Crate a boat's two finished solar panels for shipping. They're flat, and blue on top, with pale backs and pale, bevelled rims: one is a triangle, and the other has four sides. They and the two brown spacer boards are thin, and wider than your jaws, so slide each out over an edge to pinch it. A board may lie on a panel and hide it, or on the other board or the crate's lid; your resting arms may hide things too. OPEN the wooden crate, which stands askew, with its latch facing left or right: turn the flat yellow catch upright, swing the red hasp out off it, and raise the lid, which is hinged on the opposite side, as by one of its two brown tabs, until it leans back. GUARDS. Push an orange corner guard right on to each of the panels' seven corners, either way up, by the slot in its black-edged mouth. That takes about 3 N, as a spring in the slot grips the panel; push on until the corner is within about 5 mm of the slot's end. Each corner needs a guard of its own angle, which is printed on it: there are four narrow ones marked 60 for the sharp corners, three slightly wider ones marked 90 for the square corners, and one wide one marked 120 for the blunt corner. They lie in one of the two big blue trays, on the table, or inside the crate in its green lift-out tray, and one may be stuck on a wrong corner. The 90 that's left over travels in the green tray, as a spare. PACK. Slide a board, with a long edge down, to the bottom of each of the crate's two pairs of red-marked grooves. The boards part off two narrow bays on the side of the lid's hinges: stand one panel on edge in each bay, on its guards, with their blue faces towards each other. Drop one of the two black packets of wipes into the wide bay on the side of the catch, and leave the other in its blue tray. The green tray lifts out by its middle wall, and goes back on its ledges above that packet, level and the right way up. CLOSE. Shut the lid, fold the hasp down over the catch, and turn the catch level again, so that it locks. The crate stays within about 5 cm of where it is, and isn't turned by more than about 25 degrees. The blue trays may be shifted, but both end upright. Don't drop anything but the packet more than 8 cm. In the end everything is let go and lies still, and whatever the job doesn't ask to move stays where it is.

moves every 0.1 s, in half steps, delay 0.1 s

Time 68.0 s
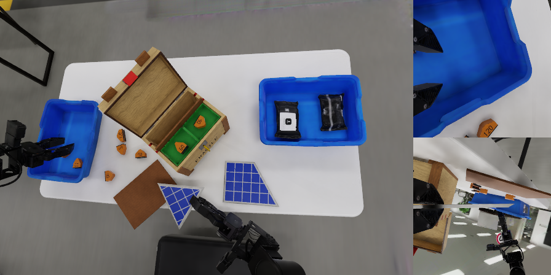C573 R454689252418500557485404478005e543631163 L333694302523587544588500453045e321577215

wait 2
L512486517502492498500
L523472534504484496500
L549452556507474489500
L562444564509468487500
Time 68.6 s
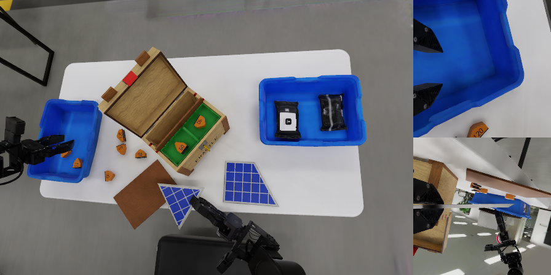C573 R454689252418500557485404478005e543631163 L336690306520586547592500462045e321576216

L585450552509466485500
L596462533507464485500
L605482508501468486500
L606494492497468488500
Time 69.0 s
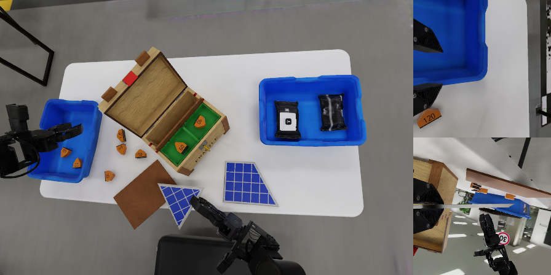C573 R454689252418500557485404478005e544631163 L351682316513581557599493487045e322575218

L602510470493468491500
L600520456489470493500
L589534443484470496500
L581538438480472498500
